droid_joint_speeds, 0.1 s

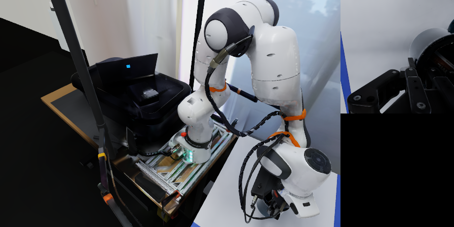R joints -6 0 -5 -157 1 157 -17, -383 69 93, 2 -2 -100, 10 -99 2, 12. Camera -289 545 878, 47 -55 -69, -76 -65 0

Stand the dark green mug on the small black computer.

[-0.42, -0.71, -0.10, -0.05, -0.14, -0.67, 0.21, 1.00]
